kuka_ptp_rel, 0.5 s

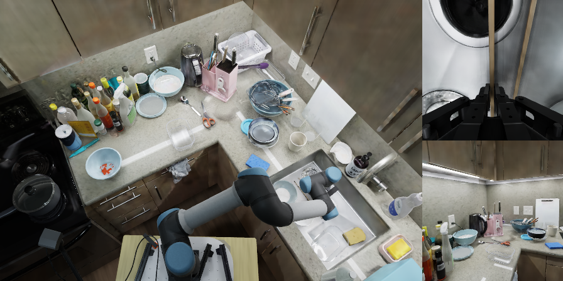R joints -251 -27 61 -122 -84 73, 413 -698 -126, 9 6 -99, -59 81 0, 5. Camera -182 -126 1450, 51 0 -86, 0 -100 0

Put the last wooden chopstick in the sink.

PTP_REL {A1 0.08, A2 -0.13, A3 0.32, A4 -0.42, A5 -0.25, A6 0.26}
GRIP(24.2)
